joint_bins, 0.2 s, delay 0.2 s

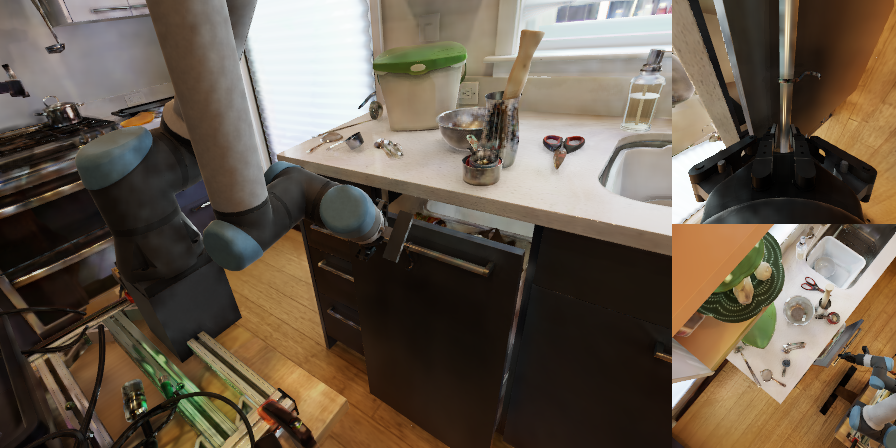R joints -259 -52 144 -165 -43 -5, 366 -224 -70, 68 34 -65, -69 0 -72, 20. Camera -165 -643 369, 60 62 -51, 65 -74 -13

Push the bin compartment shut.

132 130 126 123 130 135 60
